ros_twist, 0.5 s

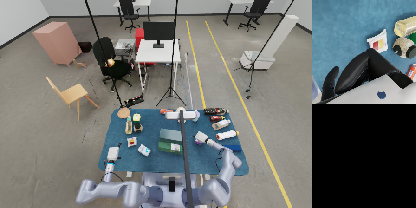R 488 -321 47, 10 -7 -99, 55 84 0, 92, tips -24 76 135, -36 155 141, -32 79 89, -45 82 71, -59 81 57. L 321 418 167, 45 -29 -85, 88 -2 47, 100, tips -1 72 139, 12 159 143, 18 81 91, 33 83 75, 50 82 65. Camera -69 72 1285, 63 3 -77, 2 -100 -3

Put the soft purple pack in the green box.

right_twist: {linear: {x: 0.000, y: 0.000, z: -0.016}, angular: {x: 0.00, y: 0.00, z: 0.00}}
right_gripper: {position: 0.046}
right_thumb: {thumb_x: 0.006, thumb_y: 0.027, thumb_z: -0.021}
right_index: {index_x: -0.003, index_y: -0.041, index_z: 0.003}
right_middle: {middle_x: 0.000, middle_y: 0.000, middle_z: 0.000}
right_ring: {ring_x: 0.000, ring_y: 0.000, ring_z: 0.000}
right_little: {little_x: 0.000, little_y: 0.000, little_z: 0.000}
left_twist: {linear: {x: 0.000, y: 0.000, z: 0.000}, angular: {x: 0.00, y: 0.00, z: 0.00}}
left_gripper: {position: 0.100}
left_thumb: {thumb_x: 0.000, thumb_y: 0.000, thumb_z: 0.000}
left_index: {index_x: 0.000, index_y: 0.000, index_z: 0.000}
left_middle: {middle_x: 0.000, middle_y: 0.000, middle_z: 0.000}
left_ring: {ring_x: 0.000, ring_y: 0.000, ring_z: 0.000}
left_little: {little_x: 0.000, little_y: 0.000, little_z: 0.000}
